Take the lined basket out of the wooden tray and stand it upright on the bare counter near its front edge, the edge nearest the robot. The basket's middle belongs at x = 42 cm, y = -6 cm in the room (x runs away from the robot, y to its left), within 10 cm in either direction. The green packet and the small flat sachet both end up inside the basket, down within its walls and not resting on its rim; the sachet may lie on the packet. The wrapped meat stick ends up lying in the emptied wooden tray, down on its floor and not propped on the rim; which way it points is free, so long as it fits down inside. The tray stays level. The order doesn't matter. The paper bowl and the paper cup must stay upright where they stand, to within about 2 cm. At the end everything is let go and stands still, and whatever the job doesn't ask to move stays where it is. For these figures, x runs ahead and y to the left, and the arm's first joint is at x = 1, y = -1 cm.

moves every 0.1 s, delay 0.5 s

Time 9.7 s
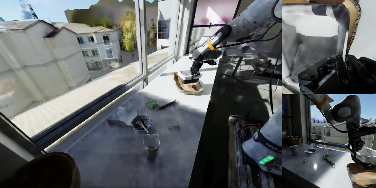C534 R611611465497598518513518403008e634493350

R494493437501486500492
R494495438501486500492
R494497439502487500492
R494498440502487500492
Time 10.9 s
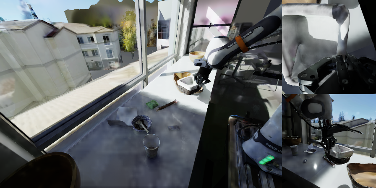C534 R603610421493599513548515414008e651486321

R493517449503486501492
R494522453503486502492
R494526456502486502492
R495532462502487501492
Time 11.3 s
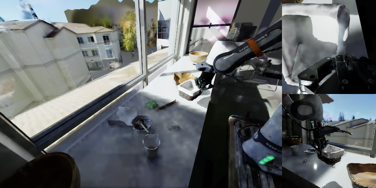C534 R600613407491599512559515420008e657487314

R496535467502487501492
R498527477502490501492
R499528483501491501492
R498527488500493502492
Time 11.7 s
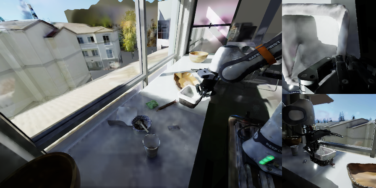C534 R598620395489599511568515429008e660487312

R497526489500494502492
R496522489500496501492
R497520491
R497517491
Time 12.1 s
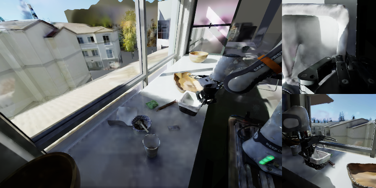C534 R598628389489599511577516438008e660487317

R497515492500499501492
R497514493
R497511493
R497511494
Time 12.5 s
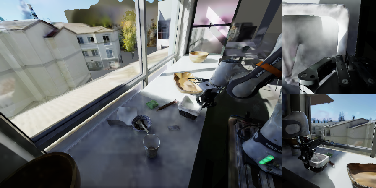C534 R598634387487599511580517442008e658487325

R497510494
R497509494
R498507495499500501532
R497504495499500501532
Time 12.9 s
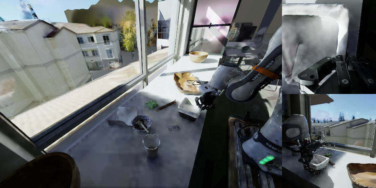C534 R597638387487599511580517442008e653487329

R497502496499500501532
R497501495500500501522
R498501494499500501513
R499502494
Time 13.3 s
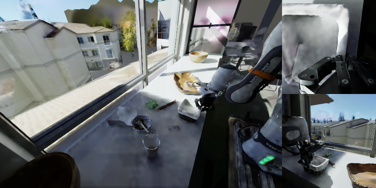C534 R598641387487599511580517443008e650487332

R499502494
R499501494
R500501495
R500500496
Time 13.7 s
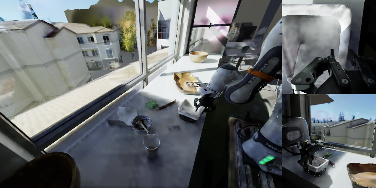C534 R597641387487599511580517443041e649487333

R500500497
hold
hold
hold
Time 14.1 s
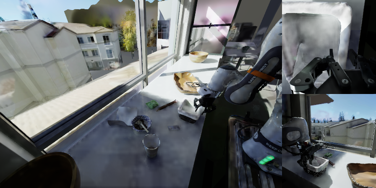C534 R597641386487599510580517443041e649487333

hold
hold
hold
R501486499
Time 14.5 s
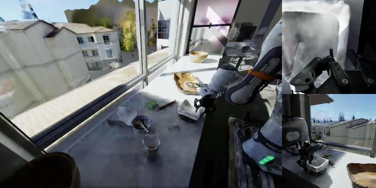C534 R597641386487599510580517443041e651487332

R503472497
R500455500500501499505
R496441504500502499505
R485441514500504499508
R477447520500504498500
R470462523500504497508e508503507
R465476525499504495500e481496521
R462487528498504494508
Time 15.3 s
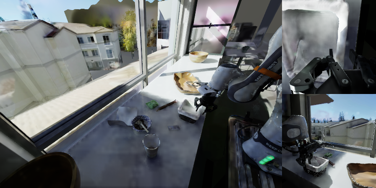C534 R596635385487599508580515441045e660488328

R463495532498505493500
R463501536498505492508
R463505537499505491500
R463508538499504491507
